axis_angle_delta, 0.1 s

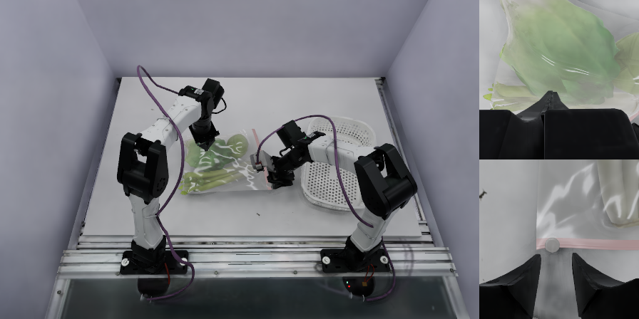R 257 -70 42, -11 58 -81, 98 18 0, 36. L 353 159 118, 20 13 -97, 44 -90 -3, 0. Camera -196 51 972, 50 -1 -86, -1 -100 0

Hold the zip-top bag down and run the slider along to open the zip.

right position: -0.5 0.0 -1.1; rotation: -0.59 0.40 -0.70 1.5; gripper: 3.6
left position: 0.2 0.0 -1.4; rotation: -0.70 -0.52 0.49 1.0
